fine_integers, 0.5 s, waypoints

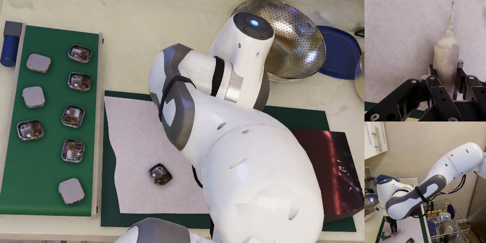R 601 -318 42, 0 1 -100, -13 99 1, 27. Camera 145 -9 859, 49 -30 -82, -16 -96 25
60105,-31777,4177,-2033,31323,185,2688

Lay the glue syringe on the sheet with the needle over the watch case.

57690,-31544,4556,10241,29676,0,4
